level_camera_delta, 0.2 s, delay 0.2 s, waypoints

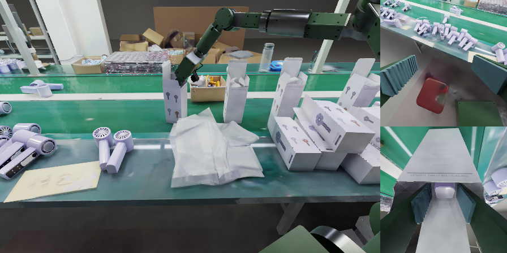R -56 266 672, -54 81 21, -33 1 -94, 40. L -575 136 39, -33 63 70, 89 -4 46, 86. Base. Head -27 34. Camera 420, 0 56 83, 100 0 0

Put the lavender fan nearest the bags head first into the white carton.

R553401479500500501498 L499500500500500500500 B500500500 E501500
